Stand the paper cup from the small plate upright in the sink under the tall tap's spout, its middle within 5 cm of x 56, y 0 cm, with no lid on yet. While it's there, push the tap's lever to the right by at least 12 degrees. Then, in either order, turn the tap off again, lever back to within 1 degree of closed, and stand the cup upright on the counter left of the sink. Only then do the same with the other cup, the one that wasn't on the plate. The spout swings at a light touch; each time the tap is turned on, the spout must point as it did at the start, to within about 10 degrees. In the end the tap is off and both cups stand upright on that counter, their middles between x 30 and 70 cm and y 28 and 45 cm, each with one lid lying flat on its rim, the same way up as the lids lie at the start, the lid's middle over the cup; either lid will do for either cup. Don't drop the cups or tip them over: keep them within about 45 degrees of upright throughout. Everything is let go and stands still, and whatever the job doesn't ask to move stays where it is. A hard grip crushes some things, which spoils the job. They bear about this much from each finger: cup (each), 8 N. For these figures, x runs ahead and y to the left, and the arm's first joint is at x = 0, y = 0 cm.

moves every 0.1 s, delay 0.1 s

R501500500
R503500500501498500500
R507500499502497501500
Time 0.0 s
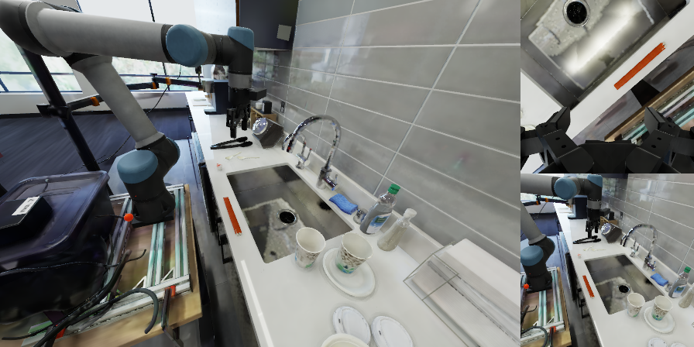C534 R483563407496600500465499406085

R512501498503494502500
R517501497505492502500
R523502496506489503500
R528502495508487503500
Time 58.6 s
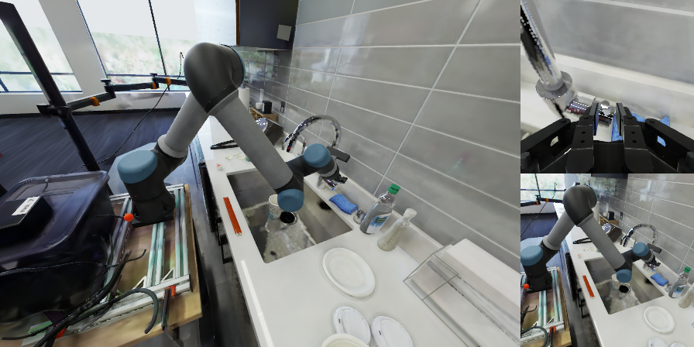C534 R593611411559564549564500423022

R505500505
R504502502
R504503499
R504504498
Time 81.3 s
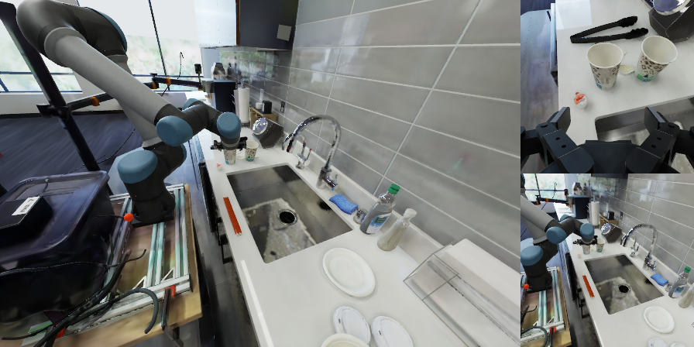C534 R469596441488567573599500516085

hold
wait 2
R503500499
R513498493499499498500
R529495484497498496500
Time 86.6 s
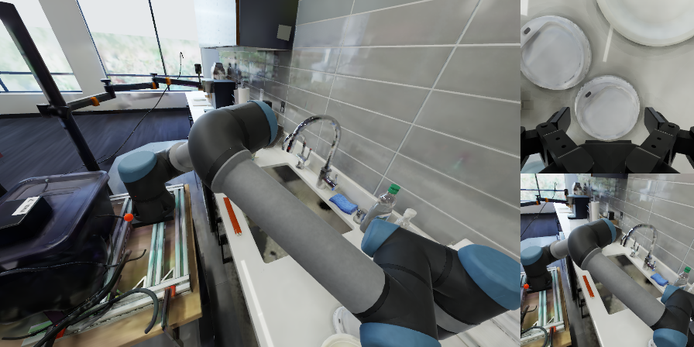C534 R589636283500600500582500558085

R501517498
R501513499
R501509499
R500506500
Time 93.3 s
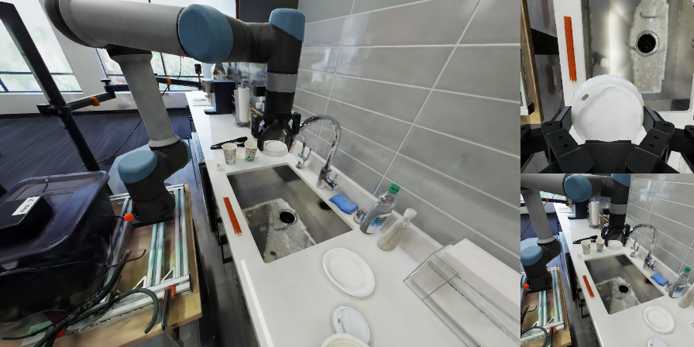C534 R514560375500600500594500535078

R500545609500507500490
R491549621500508500490
R490540596500506500490
R481542602500507500490
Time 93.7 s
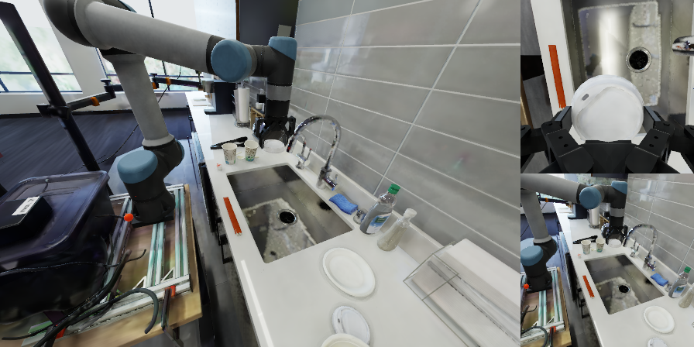C534 R515571401500600500596500529078

R471545608500507500490
R458550619500508501490
R463540595500506501490
R452542598500507501490
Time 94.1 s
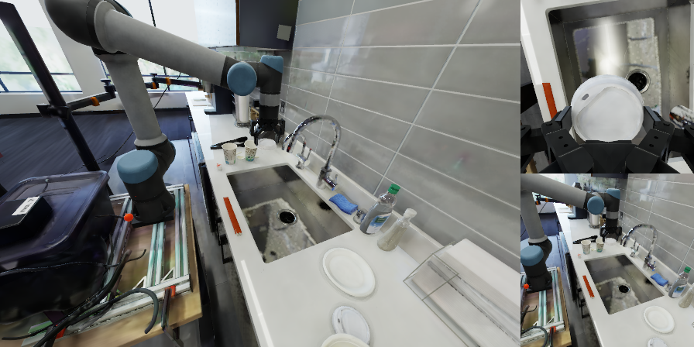C534 R508581427500600500597500523078

R441544598500507500490
R429547602500507500490
R440538580500506500490
R433538576500506500490
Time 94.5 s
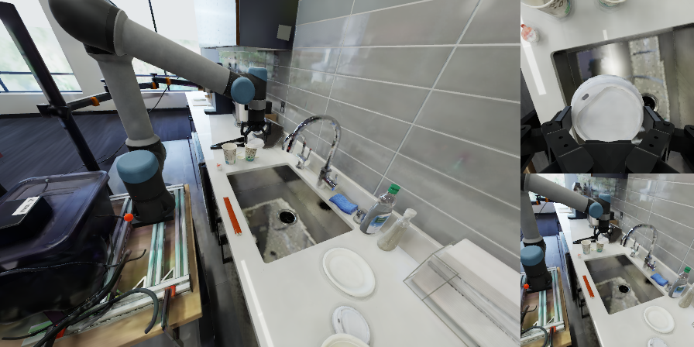C534 R494591450500600500598500518078

R429537570500506500490
R424538568500506500490
R422537562499506501490
R427533553499505501490
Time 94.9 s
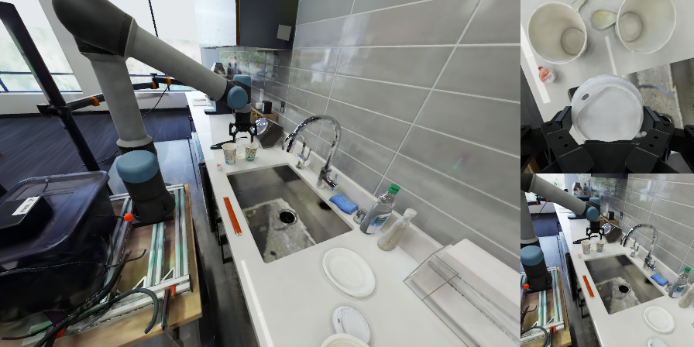C534 R477599467500600500599500513078

R438528541499504501490
R453521529500503500490
R469514517
R482509509
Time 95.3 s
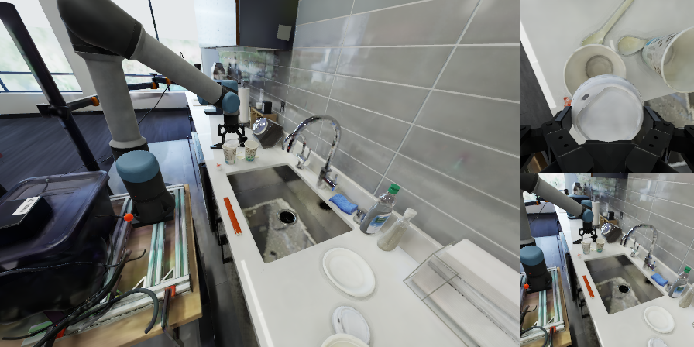C534 R463605477500600500600500510077

R491505504
R496504502
R498503500
R499502500
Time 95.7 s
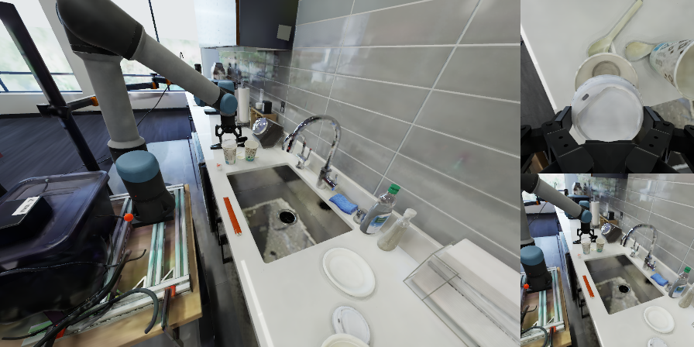C534 R461606478500600500600500509077

hold
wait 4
R500502504
R499504508
R499505512
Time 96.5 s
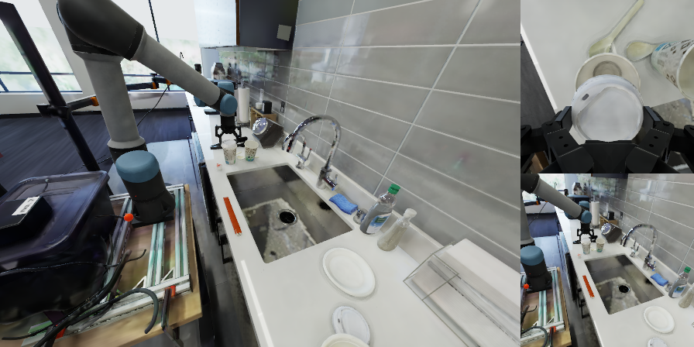C534 R461607478500600500600500509077

R499506516
R499506518
R498506519
R499507515
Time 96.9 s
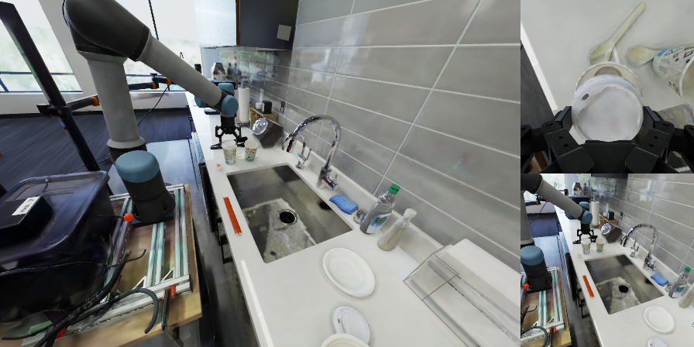C534 R460608482500600500600500509077

R500509511
R500509507
R501509504
R501507502
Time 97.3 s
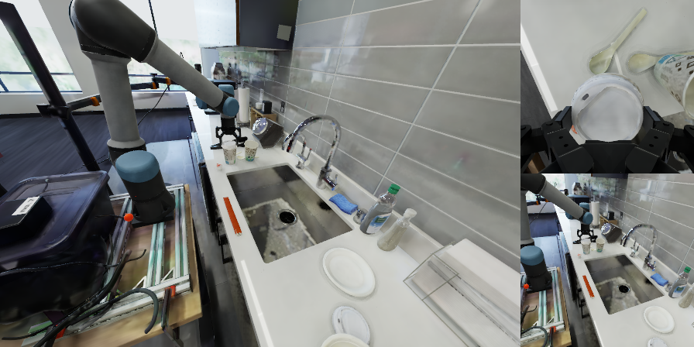C534 R460611484500600500600500509077

R500506501
R500504501
R500503501
R500502500500500500514
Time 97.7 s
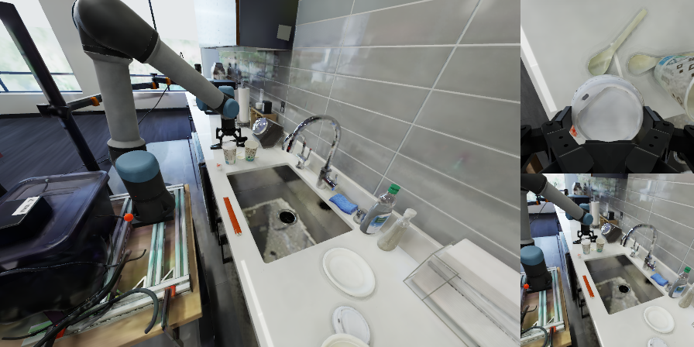C534 R460612484500600500600500509077

R500501500500500500508
R500501500500500500508
R500500500500500500508
R500498500
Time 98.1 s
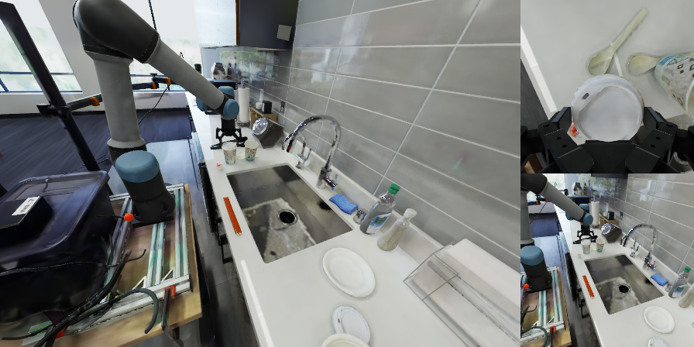C534 R460612484500600500600500509085

R500496500
R501484499
R502471497
R509457485500501500500
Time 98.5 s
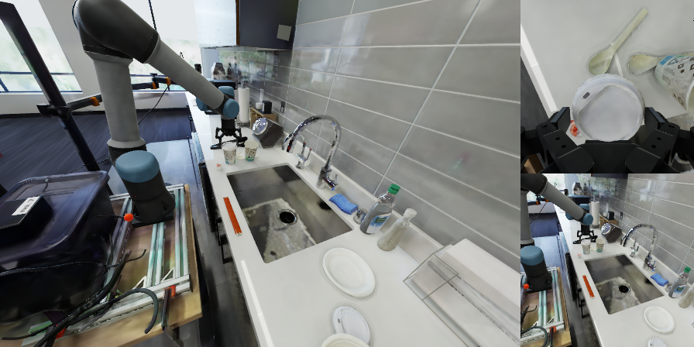C534 R460611484500600500600500509085

R516447473500502500500
R524444457500504500500
R531443445500505500500
R535444437500505499500
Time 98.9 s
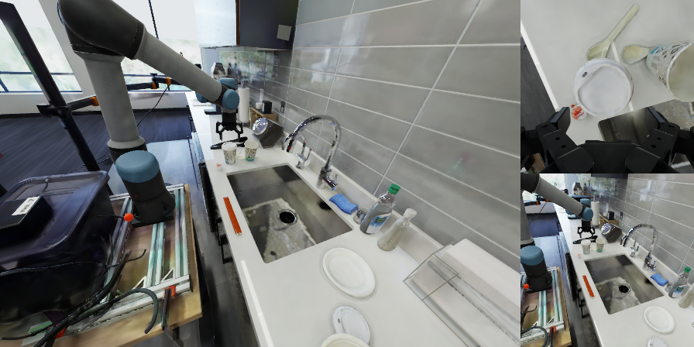C534 R464599477499600499600501507085

R528457449500504499500
R529458447500504499500
R530457444500504499500
R534454438501505500500
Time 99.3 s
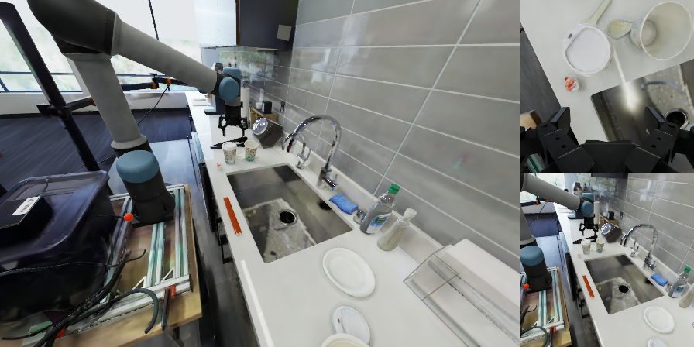C534 R471589463500600499600501504085

R536450433501505500500
R529460447501504500500
R529459446500504499500
R530458444500504499500
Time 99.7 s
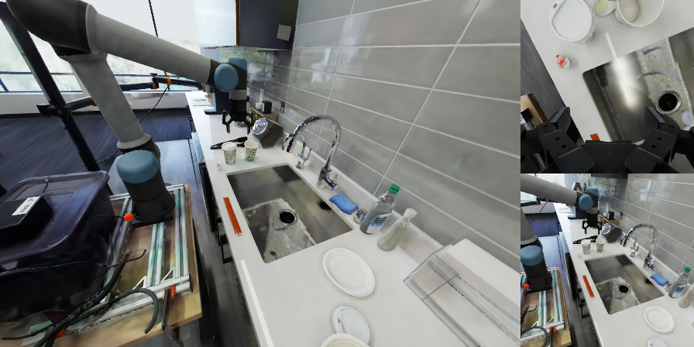C534 R479579449499600500600501500085

R533454438500505499500
R536450433500505499500
R528460447500504499500
R528459446500504499500
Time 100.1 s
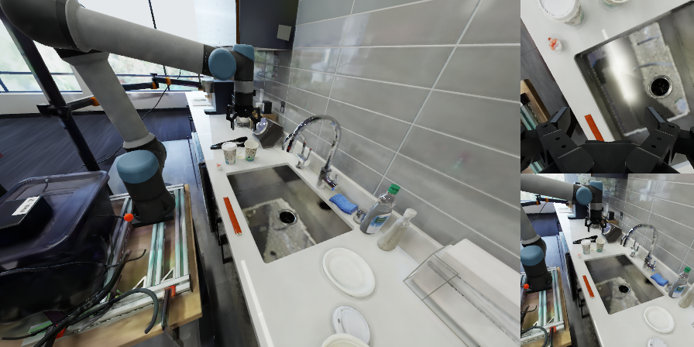C534 R487569435499600500600500496085

R525464452500504500500
R524465453500504500500
R518473465
R512481476
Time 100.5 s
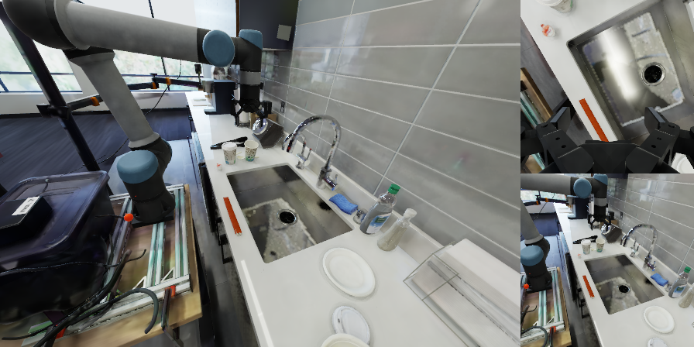C534 R493561424499600500600501493085

R507488486
R504492493
R502495496
R501496498
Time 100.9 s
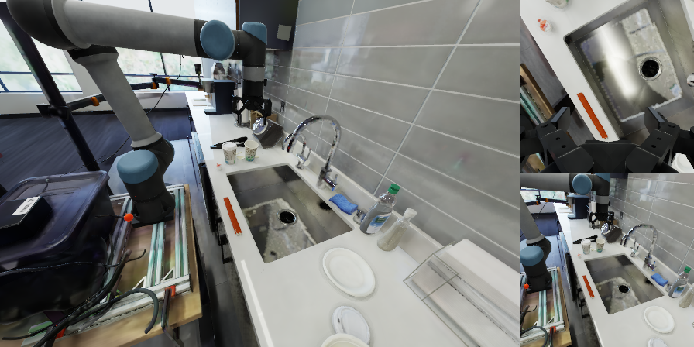C534 R495558420499600500600501492085

R500498500
hold
hold
hold
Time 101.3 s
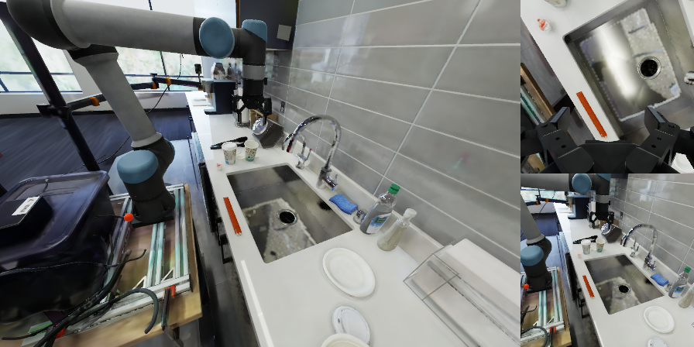C534 R495558420500600500600500492085

hold
R506502498
R523505489500501500500
R550512474500503500500
R581520453500506500500
R610532428500509500500
R593528436500508500500
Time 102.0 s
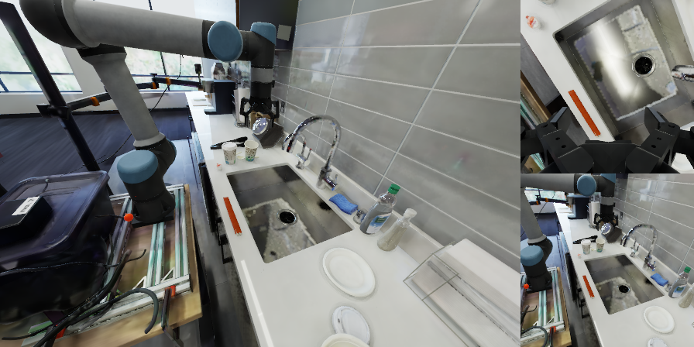C534 R508561413500600500599500489085

R607541412500509500500
R579533431500507500500
R594548402500508500500
R571539422500506500500
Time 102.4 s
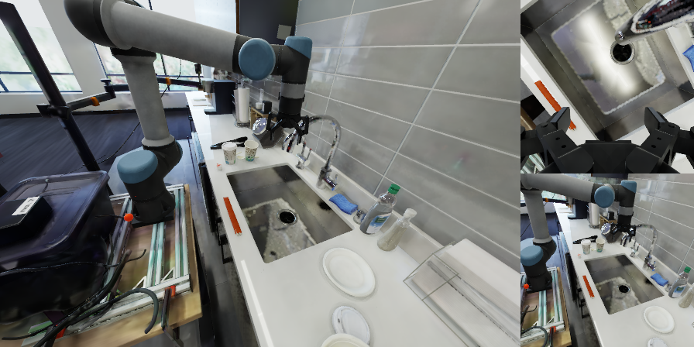C534 R534570393500600500598500481085

R585557388500509500500
R564546410500507500500
R573567375500509500500
R553554401500507500500
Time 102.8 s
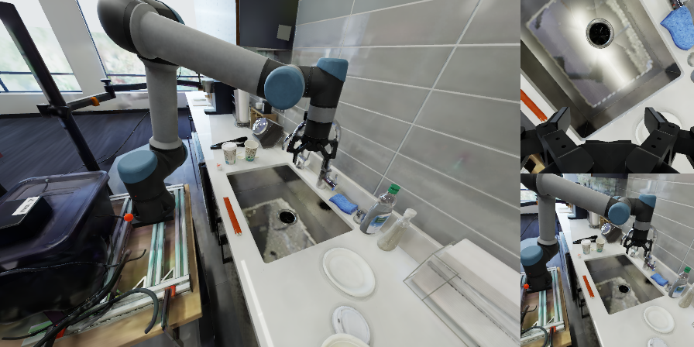C534 R550580372500600500597500476085

R557574367500509500500
R540559396500507500500
R539578366500508500500
R527562396500506500500
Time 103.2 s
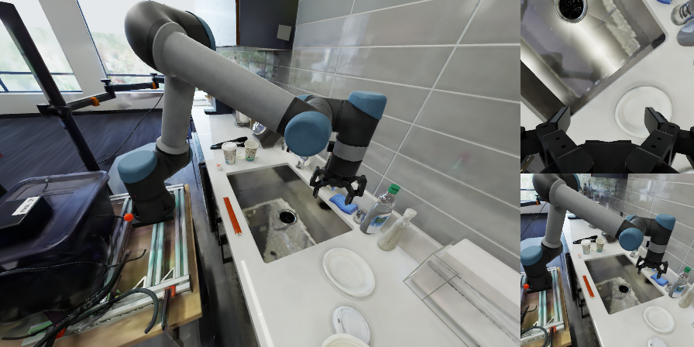C534 R562595345500600500595500469085

R522579372500508500500
R514562402501506501500
R508574386501507501500
R503557414501505501500
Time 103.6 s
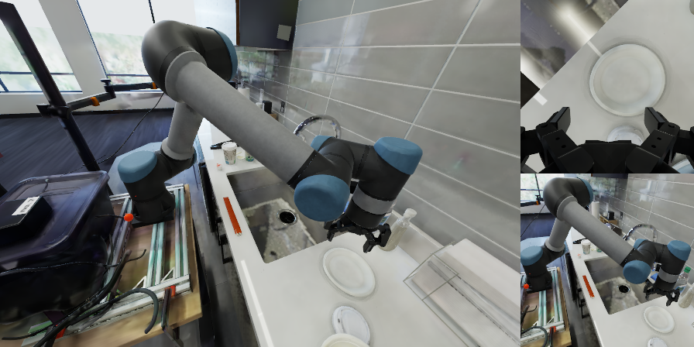C534 R568612318500600500593500464085

R498565405500506500500
R494564409500505500500
R492556422500505500500
R493542444500503500500
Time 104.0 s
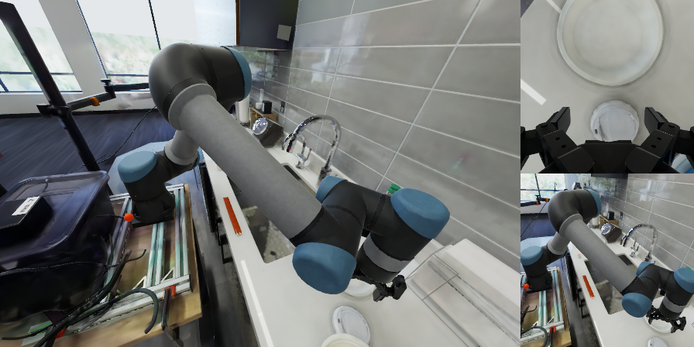C534 R568626296500600500592500460085

R494527465
R496516481
R498509490
R498506494
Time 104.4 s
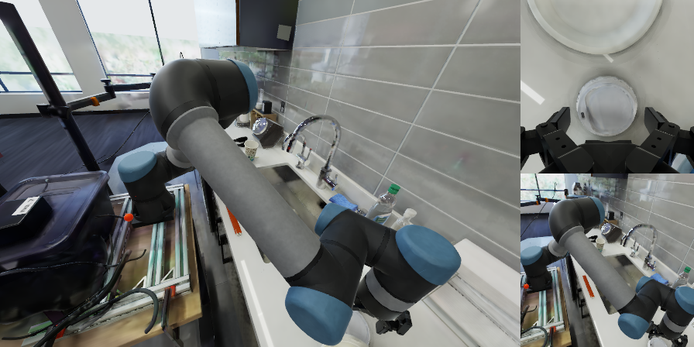C534 R566632288500600500591500459085

R499504497
R499502499
hold
hold
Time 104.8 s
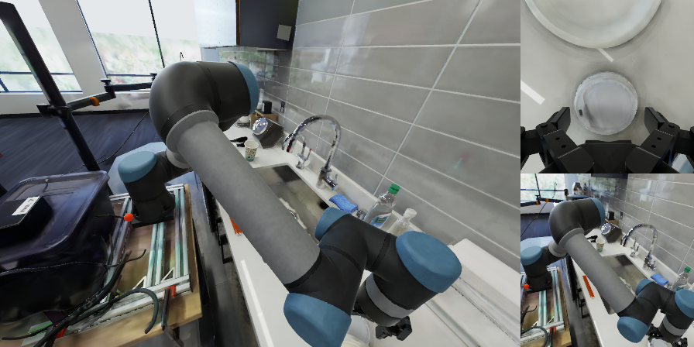C534 R566633287500600500591500458085

R500499501
R500499501
R500499501
R500499501
R500499501
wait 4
R500503501
R499508501
R499513500
R499516500
R499520500
R499521500
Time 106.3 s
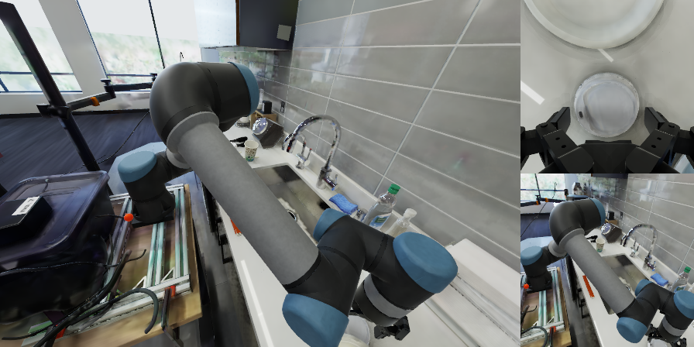C534 R566635287500600500591500459085

R499518500
R499514500
R499511500
R499508500
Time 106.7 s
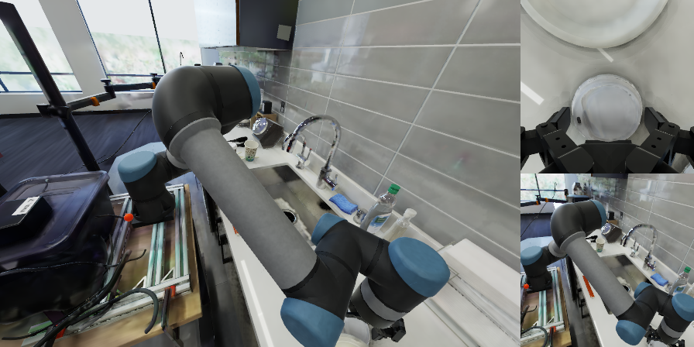C534 R566638287500600499591500459085

R500506500
R500504500
R500503499
R500502499
